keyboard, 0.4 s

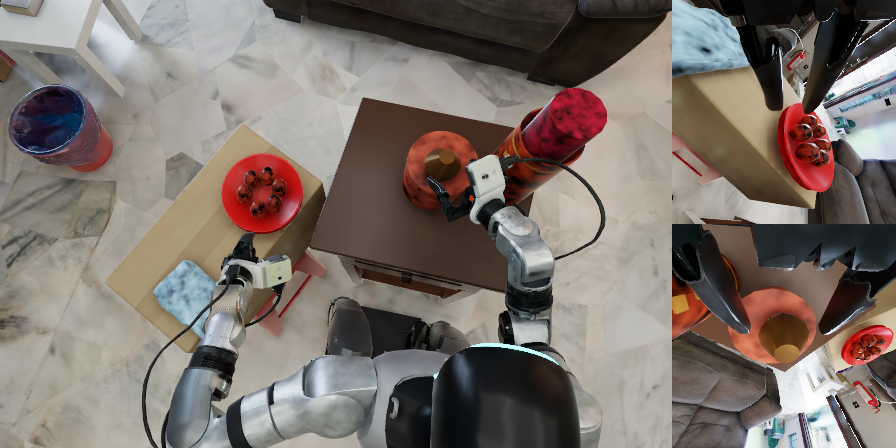R 202 708 284, -39 47 79, -90 -1 -44, 78. L -171 796 176, -1 70 71, -1 -71 70, 24. Camera 1609, -1 96 26, 100 1 0

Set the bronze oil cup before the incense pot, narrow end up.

R> a6 f7 w13
